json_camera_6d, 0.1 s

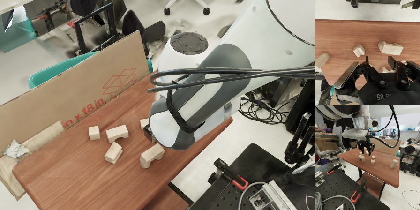R 11 75 806, -13 55 83, -68 56 -48, 57. Camera 736, 0 -66 -75
{"arm": {"position": [0.011, 0.075, 0.806], "rotation": [0.723, 0.624, -0.298, -0.678, 0.558, -0.478], "gripper": 0.057}}

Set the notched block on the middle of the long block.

{"arm": {"position": [0.031, 0.054, 0.816], "rotation": [0.864, 0.435, -0.255, -0.497, 0.648, -0.577], "gripper": 0.058}}
